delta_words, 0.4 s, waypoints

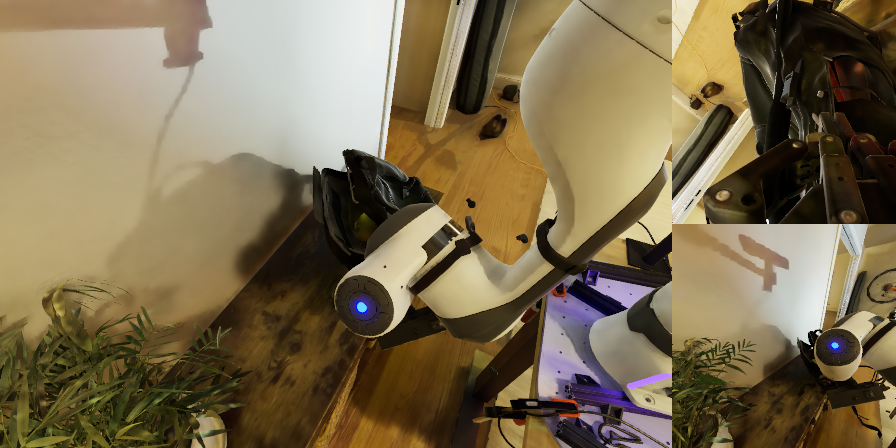R 141 577 372, 32 73 61, -87 48 -12, 5. Camera 782, 0 76 66, 100 0 0

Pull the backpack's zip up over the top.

R left 34 up 53 away 5 tipnear 18 cw 11 tipright 3 close 5
